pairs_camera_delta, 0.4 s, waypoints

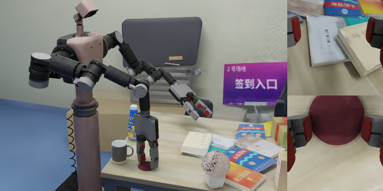R 24 349 1716, 6 96 28, -60 -20 78, 81. L 352 121 1980, 55 68 -49, -74 13 -66, 106. Camera 931, 0 -94 -34

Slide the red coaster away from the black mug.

R: position x=+5 y=+2 z=-6 rotation rx=-0.3 ry=-0.3 rz=-0.4 grip=-1 | L: position x=+0 y=+0 z=+0
